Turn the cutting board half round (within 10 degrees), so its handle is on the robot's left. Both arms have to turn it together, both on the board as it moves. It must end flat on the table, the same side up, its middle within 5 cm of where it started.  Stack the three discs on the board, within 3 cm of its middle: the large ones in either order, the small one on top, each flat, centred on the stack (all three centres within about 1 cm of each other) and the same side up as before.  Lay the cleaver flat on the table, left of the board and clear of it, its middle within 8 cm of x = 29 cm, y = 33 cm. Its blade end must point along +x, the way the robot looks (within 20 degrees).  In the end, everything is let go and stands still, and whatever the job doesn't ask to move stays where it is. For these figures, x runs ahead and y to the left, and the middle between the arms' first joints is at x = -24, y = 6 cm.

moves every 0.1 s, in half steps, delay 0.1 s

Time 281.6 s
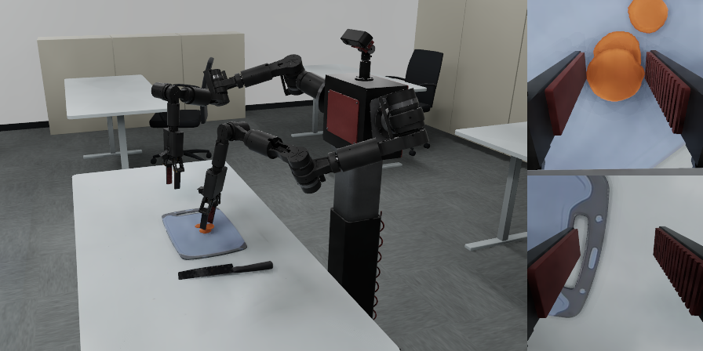C521 R410691726495600496440500580057e453615798 L447711679479598507535500594047e528630623

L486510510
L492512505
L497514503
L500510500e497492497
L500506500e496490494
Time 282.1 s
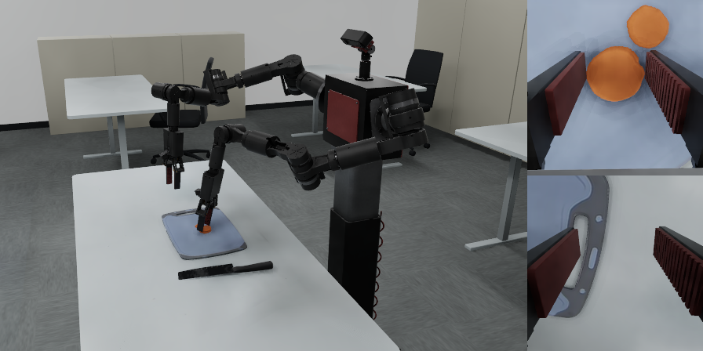C521 R410691726495600496440500580057e453615798 L445714681479597508535500594047e528629627

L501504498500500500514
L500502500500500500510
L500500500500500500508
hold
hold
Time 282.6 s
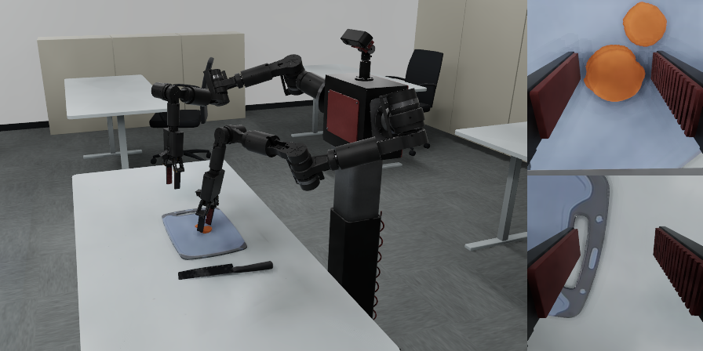C521 R410691726495600496440500580057e453615798 L445714682479597508536500593056e527628626

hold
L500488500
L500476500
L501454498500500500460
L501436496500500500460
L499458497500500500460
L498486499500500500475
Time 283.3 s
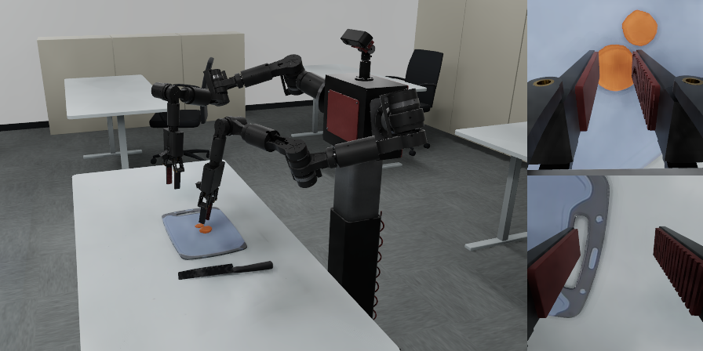C521 R410691726495600496440500580057e453615798 L445705681479597508536500593016e526625625

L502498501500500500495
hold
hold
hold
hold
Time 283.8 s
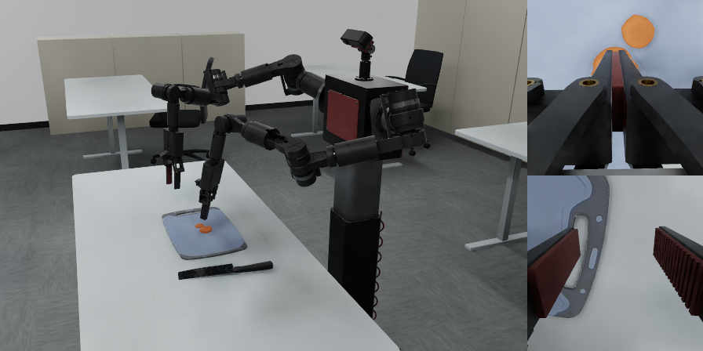C521 R410691726495600496440500580057e453615798 L445704681479597508536500593000e526625623

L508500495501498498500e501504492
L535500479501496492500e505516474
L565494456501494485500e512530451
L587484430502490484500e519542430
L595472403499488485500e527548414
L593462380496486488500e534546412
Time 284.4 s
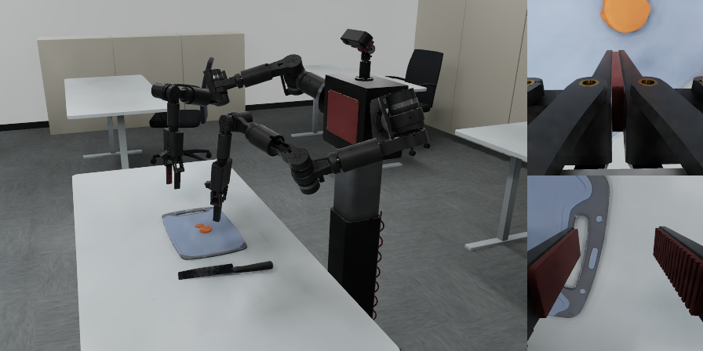C521 R410691726495600496440500580057e453615798 L462701668490599507529496596000e530631612

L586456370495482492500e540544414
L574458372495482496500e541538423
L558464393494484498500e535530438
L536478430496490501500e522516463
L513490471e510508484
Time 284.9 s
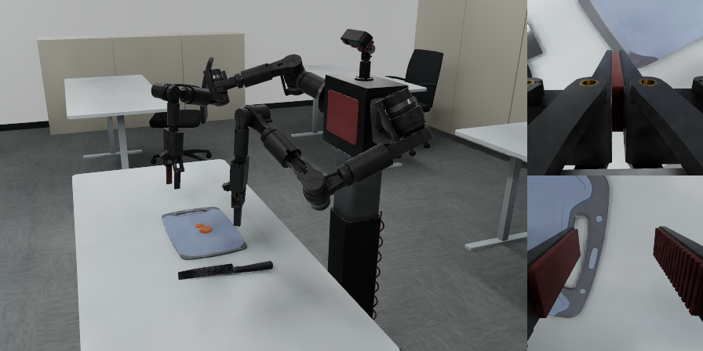C521 R410691726495600496440500580057e453615798 L478692641494600501515500599000e537639596

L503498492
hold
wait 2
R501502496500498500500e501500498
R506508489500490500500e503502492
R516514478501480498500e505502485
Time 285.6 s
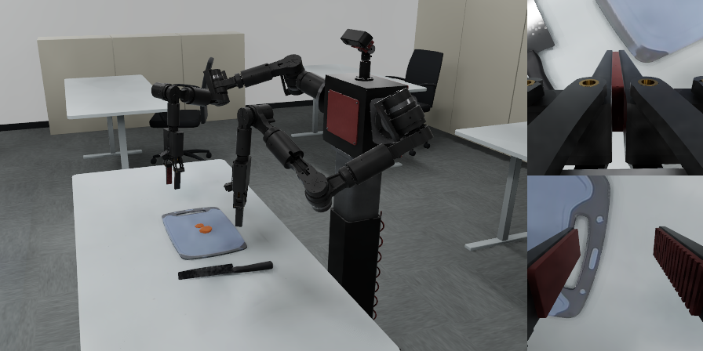C521 R410691726494600496438500579057e453615798 L479691639493600501515500599000e538640594

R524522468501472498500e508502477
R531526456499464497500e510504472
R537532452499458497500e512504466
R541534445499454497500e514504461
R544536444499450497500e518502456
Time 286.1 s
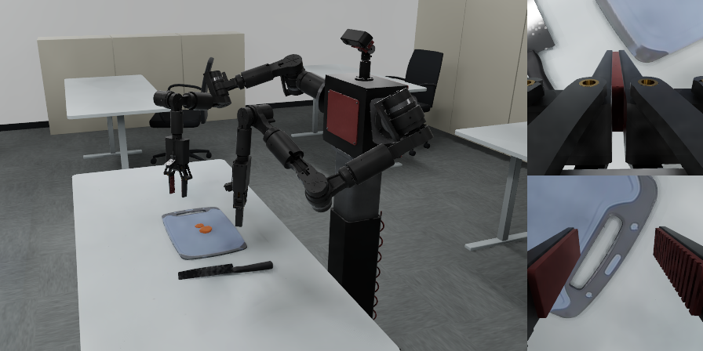C521 R418699715498600494414501550057e456616790 L479691639493600501515500599000e538640594

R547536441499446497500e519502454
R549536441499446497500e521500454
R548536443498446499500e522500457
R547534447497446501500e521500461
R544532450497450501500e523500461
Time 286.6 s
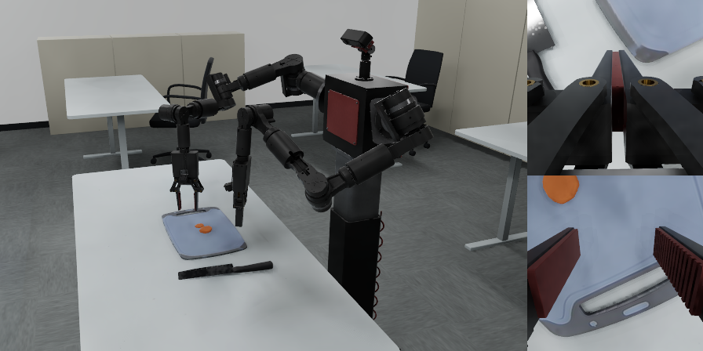C521 R430708700502600493400502501057e461616779 L479691639493600501515500599000e538640594

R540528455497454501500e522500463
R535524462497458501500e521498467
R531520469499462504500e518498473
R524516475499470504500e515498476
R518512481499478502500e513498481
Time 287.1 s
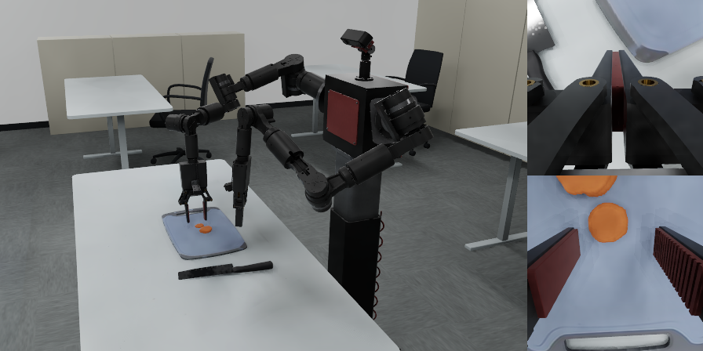C521 R438714691503600492407500464057e465616772 L479691639493600501515500599000e538640594

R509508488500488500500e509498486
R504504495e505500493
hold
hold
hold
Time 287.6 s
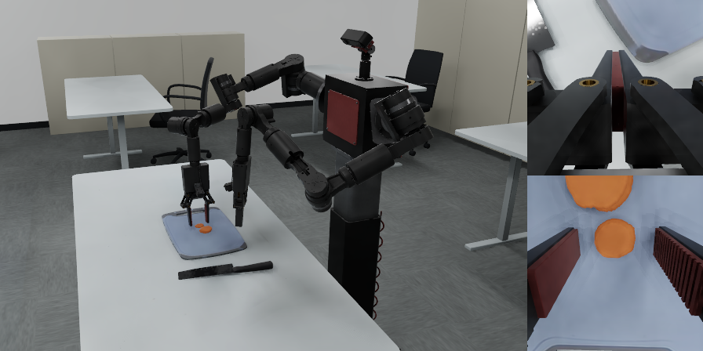C521 R439715690503600493409500459057e467615770 L479691639493600501515500599000e538640594

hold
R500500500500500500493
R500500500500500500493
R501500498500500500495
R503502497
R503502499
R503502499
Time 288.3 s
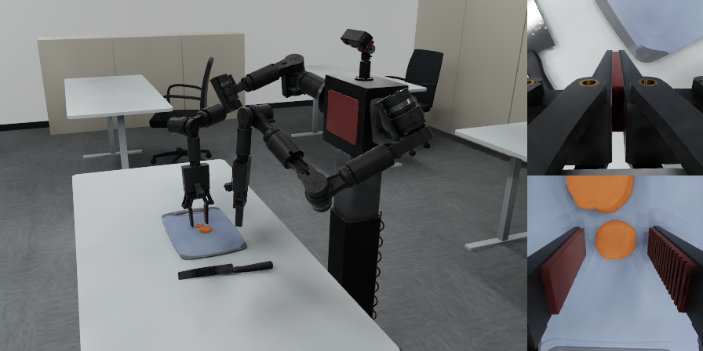C521 R439715690503600493409500459048e467615770 L479691639493600501515500599000e538640594

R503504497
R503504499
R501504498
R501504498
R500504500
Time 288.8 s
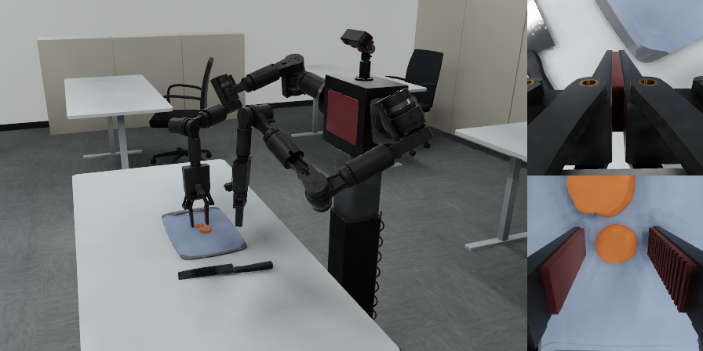C521 R440716689503600492409500459048e468616769 L479691639493600501515500599000e538640594

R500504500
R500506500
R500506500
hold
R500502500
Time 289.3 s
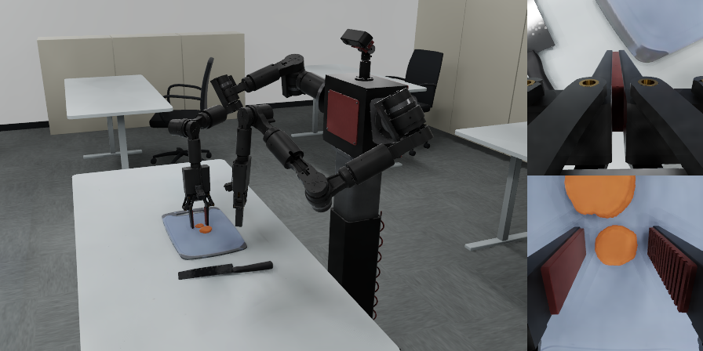C521 R440716689503600492409500459049e468616769 L479691639493600501515500599000e538640594

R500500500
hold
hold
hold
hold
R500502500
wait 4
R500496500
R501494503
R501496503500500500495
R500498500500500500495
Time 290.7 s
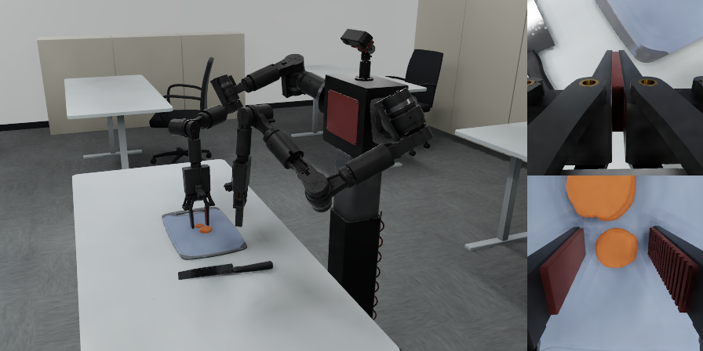C521 R440716688503600492409500458049e468616769 L479691639493600501515500599000e538640594

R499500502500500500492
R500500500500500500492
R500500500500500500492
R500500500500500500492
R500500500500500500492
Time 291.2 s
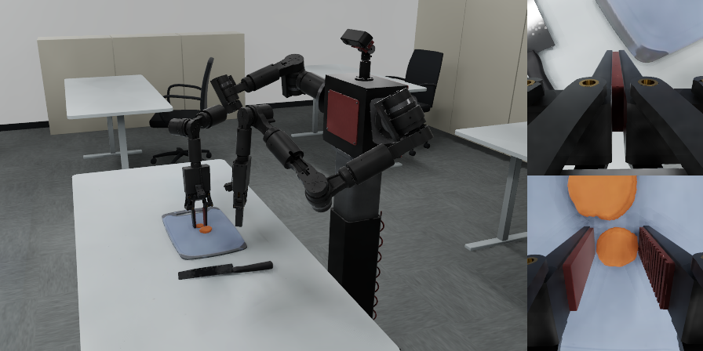C521 R440716689504600492409500458034e468616769 L479691639493600501515500599000e538640594

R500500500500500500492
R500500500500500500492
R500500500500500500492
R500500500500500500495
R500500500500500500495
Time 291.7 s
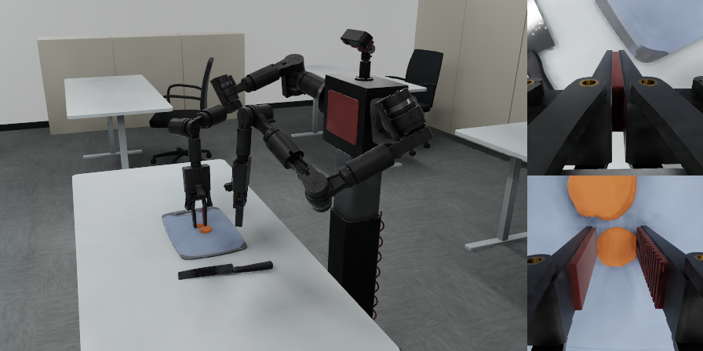C521 R440716689503600492409500458030e467616769 L479691639493600501515500599000e538640594

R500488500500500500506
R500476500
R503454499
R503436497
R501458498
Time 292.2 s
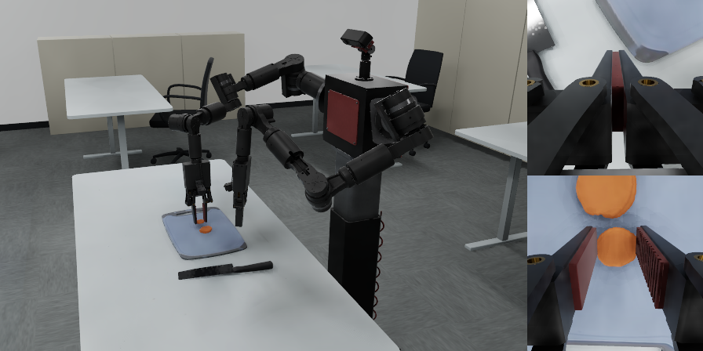C521 R441708689504600492409500458030e466614770 L479691639493600501515500599000e538640594

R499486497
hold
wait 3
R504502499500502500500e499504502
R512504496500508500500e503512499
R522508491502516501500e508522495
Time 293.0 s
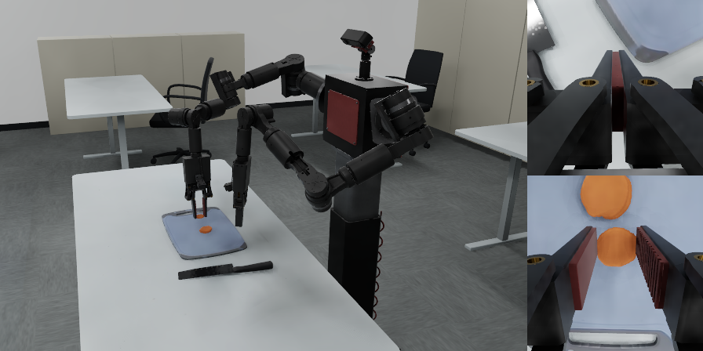C521 R441706688503600492408500460030e466613770 L479691639493600501515500599000e538640594

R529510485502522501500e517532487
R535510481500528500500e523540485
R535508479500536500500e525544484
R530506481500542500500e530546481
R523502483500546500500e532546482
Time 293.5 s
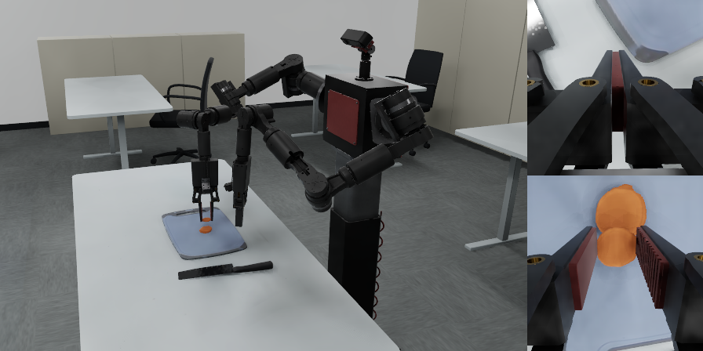C521 R447708685500600493401499487030e470622768 L479691639493600501515500599000e538640594

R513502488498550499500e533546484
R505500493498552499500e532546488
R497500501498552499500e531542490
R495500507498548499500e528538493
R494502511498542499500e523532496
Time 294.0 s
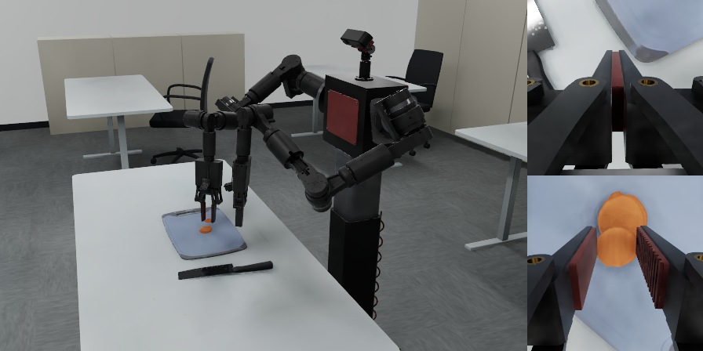C521 R448708684496600492408499538030e478632764 L479691639493600501515500599000e538640594

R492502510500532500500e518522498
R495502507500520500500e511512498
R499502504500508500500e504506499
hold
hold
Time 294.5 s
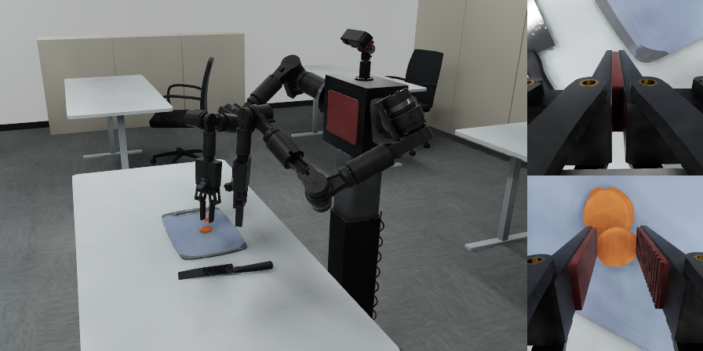C521 R447708685494600493415499553030e481636764 L479691639493600501515500599000e538640594

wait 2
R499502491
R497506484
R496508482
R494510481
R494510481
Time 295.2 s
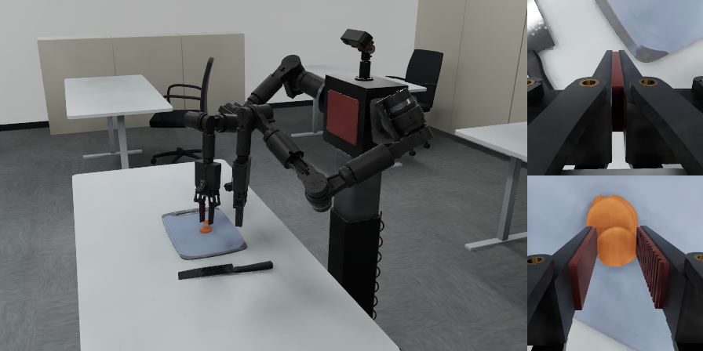C521 R447710683495600493415499553030e482634762 L479691639493600501515500599000e538640594

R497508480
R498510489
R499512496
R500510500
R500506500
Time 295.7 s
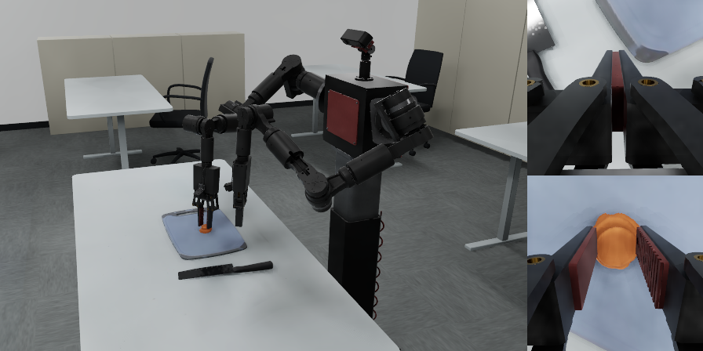C521 R446712680495600493415499553030e483631759 L479691639493600501515500599000e538640594

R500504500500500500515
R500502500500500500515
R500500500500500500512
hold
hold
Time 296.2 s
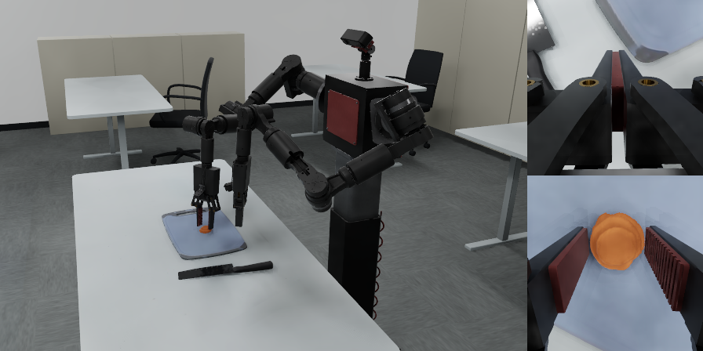C521 R446713680495600493416499553044e483631759 L479691639493600501515500599000e538640594

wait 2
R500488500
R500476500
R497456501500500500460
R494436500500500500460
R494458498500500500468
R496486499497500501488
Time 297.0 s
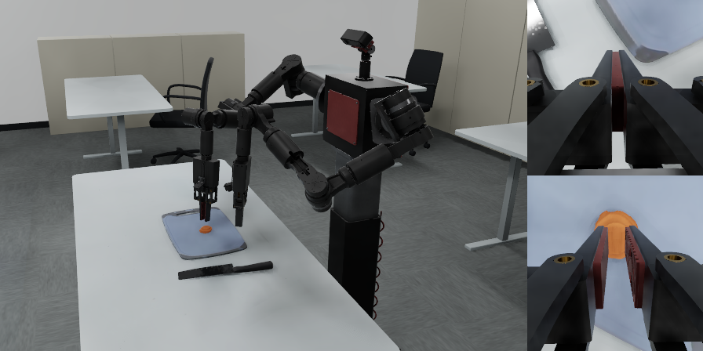C521 R446704680495600493415499553006e482629758 L479691639493600501515500599000e538640594

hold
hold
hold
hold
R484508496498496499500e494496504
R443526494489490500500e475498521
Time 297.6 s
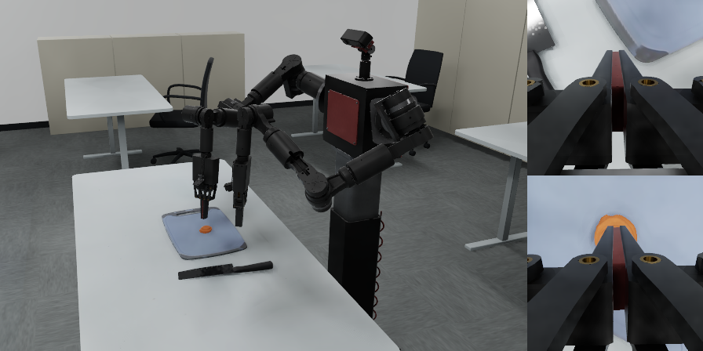C521 R445704679495600492414500552000e480629761 L479691639493600501515500599000e538640594

R388544497478486503500e455504547
R343550511471486509500e442508566
R324546527472490513500e442506571
R335532538476496514500e453502564
R385516535485500512500e469502544
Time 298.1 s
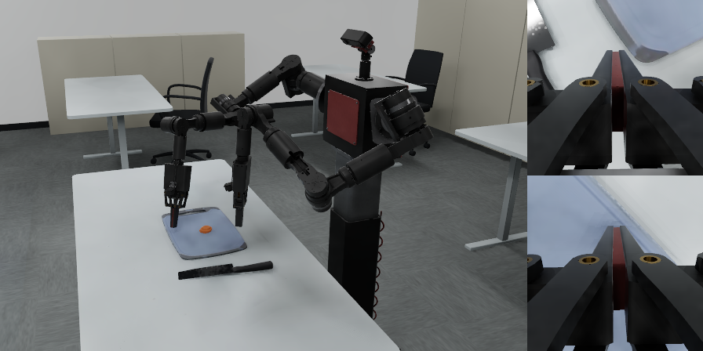C521 R409714682489594469408502539000e470629771 L479691639493600501515500599000e538640594

R450506520494502504500e486502520
R490502505
hold
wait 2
L497508520503500499500e497500509
L492528569506500496500e485496535
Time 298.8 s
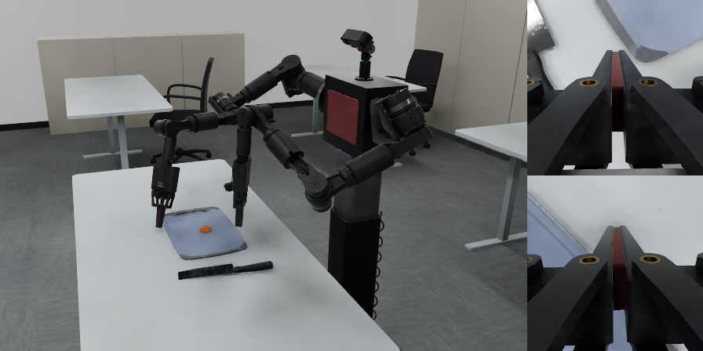C521 R403715685487593467408502540000e467629775 L479691639493600501514500599000e537640596

L488550627509498493500e474490565
L488568672510498491500e468484593
L492574691509496493500e468480610
L494572685506492496500e475478614
L497564661505492498500e484476607
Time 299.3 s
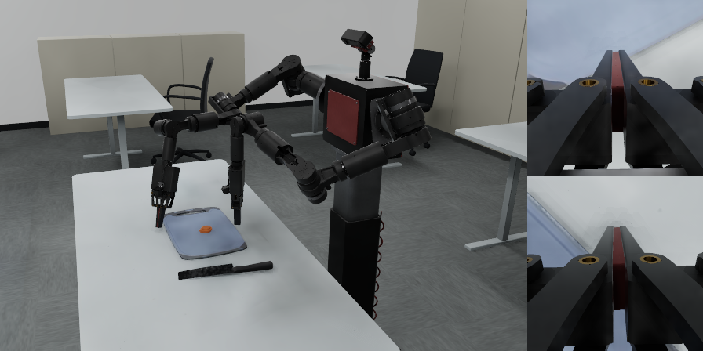C521 R403715684487593467408502540000e467629775 L476708680499600509508491599000e532637615

L496548622504492501500e492480586
L497528573e497486554
L500512530e499492527
L500502506
hold
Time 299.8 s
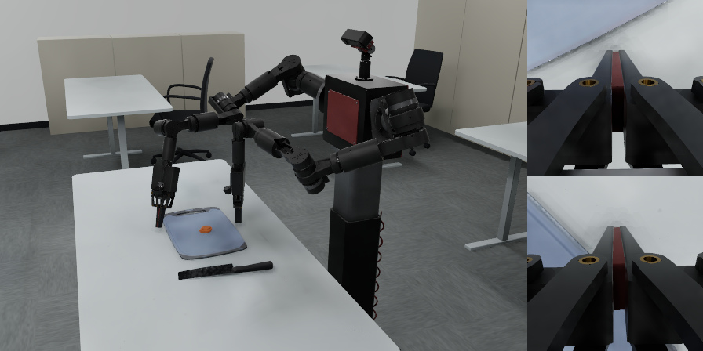C521 R403715684487593467408502540000e467629775 L476715698498599510505490599000e530634629

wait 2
L500502500
R500502500 L500504500
R500504500 L500504500
R500506500 L500504500
R500506500 L500506500e493488495
R500506500 L500506500e492484493
R500506500 L497504497
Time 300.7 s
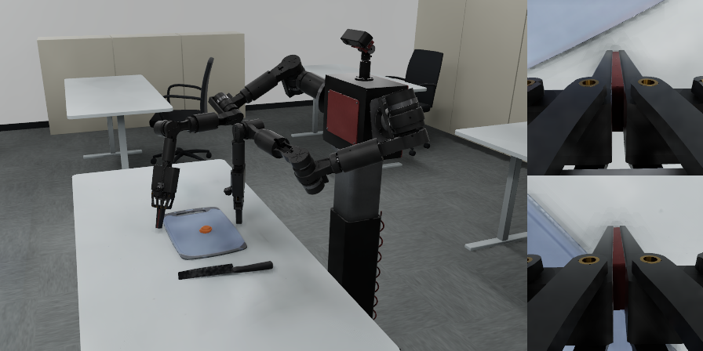C521 R402716684487593467408502540000e467629775 L476716698499599510505490599000e530633629

R500504500 L498504499
R500504500 L500504500
R500504500 L500504500
R500506500 L500506500
R499506502 L500506500e495488496
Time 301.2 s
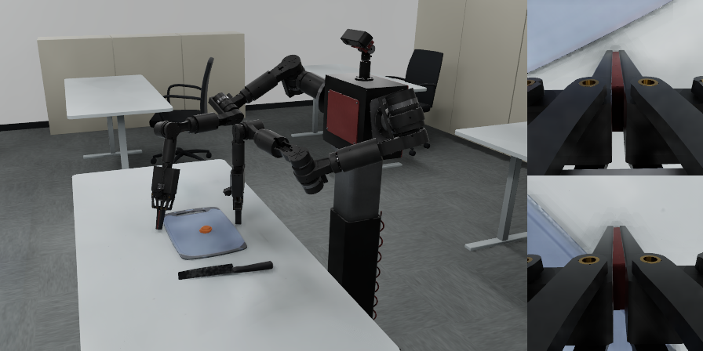C521 R402717684487593466408502540000e468629775 L475717698498599510505490599000e529632628

R500500500 L500500500
R500500500 L500500500
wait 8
R500498500 L500498500
R500494500 L500492500
R511496504 L489494494
R522500510 L478498490
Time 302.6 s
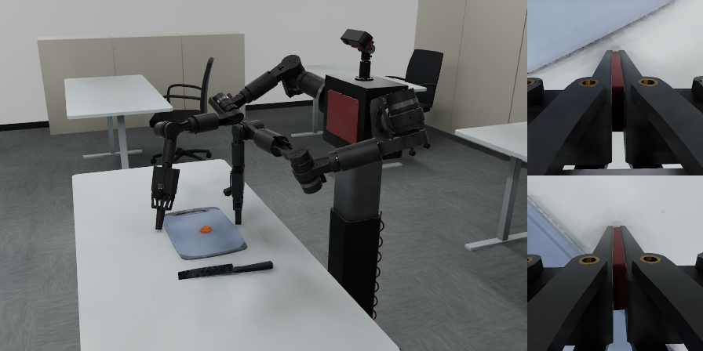C521 R403716684487593466408502540000e468630775 L475717698498599511505490599000e529630627

R516502508 L484500492
R516504510 L489500490
R521504512 L487498484e493482491
R522506521505496498500 L496498477498502499500e492484480
R518506526508494496500 L504498472497506501500
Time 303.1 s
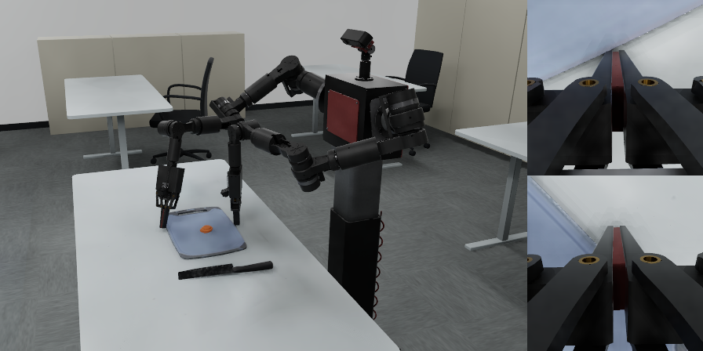C521 R406716687486593466408500540000e468636780 L475717695501599511505489599000e528629626

R518504521508496495500 L505498474497506501500
R520502522508498495500 L505498474497508501500
R523502525511500493500 L506498472497510501500
R520502522509498493500 L504500476497510501500
R520500520511500493500 L503500475497508501500
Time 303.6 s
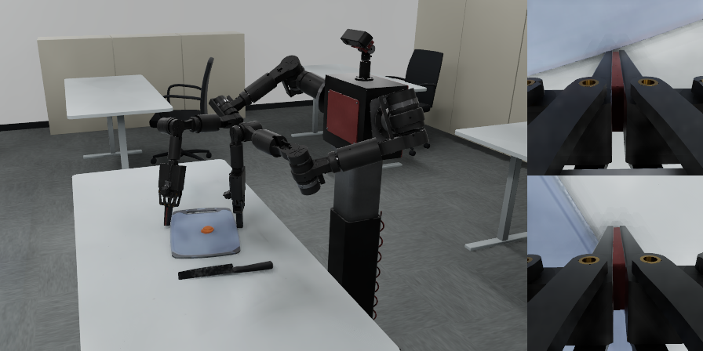C521 R409716692489596473407501538000e467634780 L478717689502600509512491599000e528629621

R526500522511504493500 L503498474499510502500
R525502520510504495500 L503498474499510502500
R525502518510504495500 L501498475497508501500
R527500520510504495500 L499498474497506501500
R527500518510504495500 L498498476497506501500
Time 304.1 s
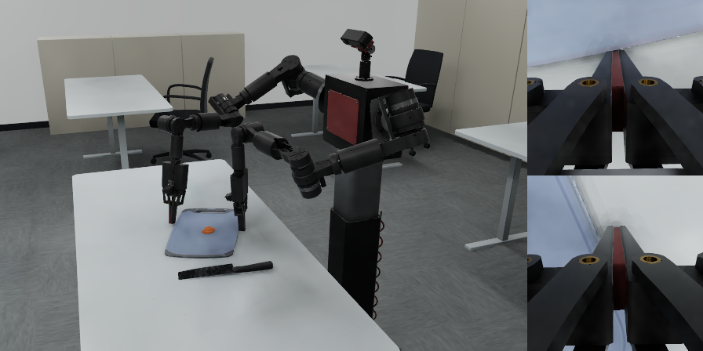C521 R413716697492598482409500541000e467632779 L480717683503600507520493598000e528629616

R528500517510504495500 L498498476497506501500
R530500517510504495500 L498498476497504501500
R530500517510504495500 L498498476497504501500
R531500514508504495500 L496498477497504501500
R532500512507506494500 L496498477497502501500
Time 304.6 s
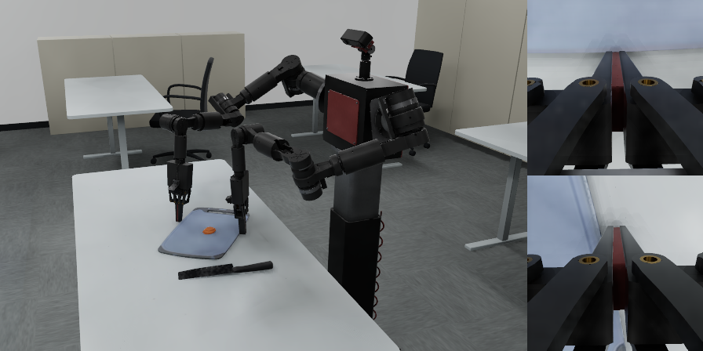C521 R419717703495600493411499546000e468632777 L481717676504600503525496597000e529629611

R531500514507506494500 L496498477497500503500
R531500514506504496500 L495498479
R534498512505504498500 L494498481497502503500
R533500510505504498500 L492498480
R531500509503504497500 L490498479
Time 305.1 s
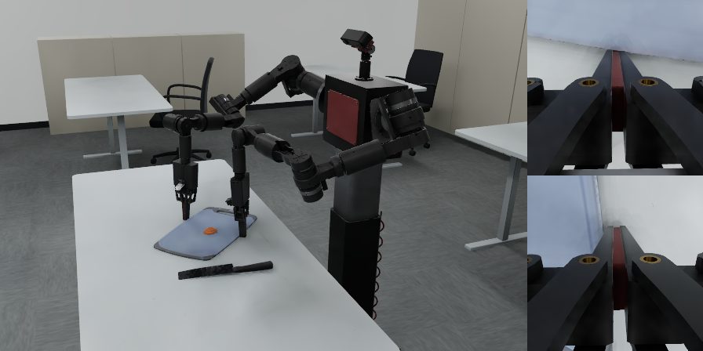C521 R425717707497600498414498550000e468634778 L481717670503600500526499597000e529629608

R533498510501506496500 L490498479
R531498509 L490498481499498502500
R530498507501502498500 L487498483
R531498507501504498500 L485496482
R530498507 L487498484
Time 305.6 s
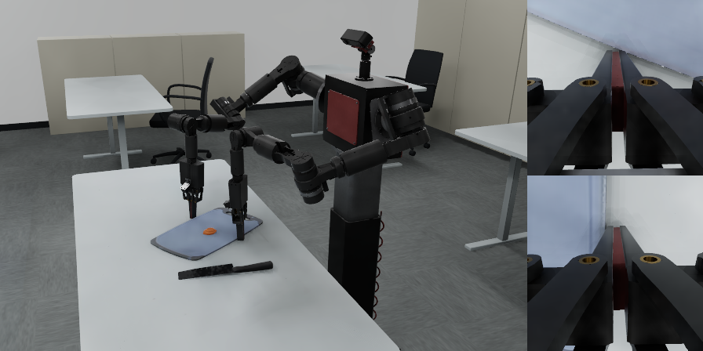C521 R432717711498600501417498556000e469638781 L479717663503600499525501597000e530629605

R530498505 L484498486
R533496503498500499500 L481498482
R528498504 L482498485
R529498502 L481498487
R532498501 L479498488
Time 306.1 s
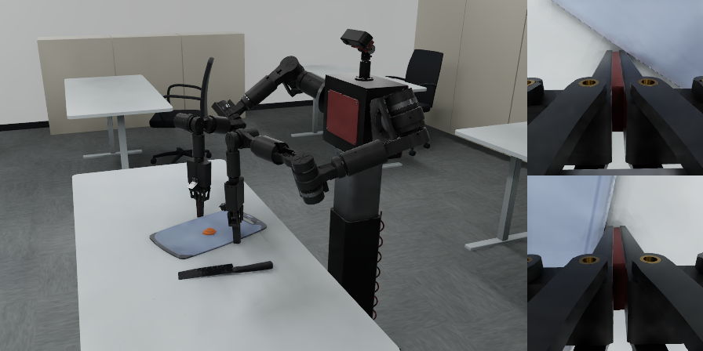C521 R439717714498600502418498557000e470642785 L476717657503600498525501597000e530628603

R528496500 L481498489
R530498498 L480498491501496503500
R533498497 L478498490
R529498498 L479498492
R530498494 L477498494502498501500
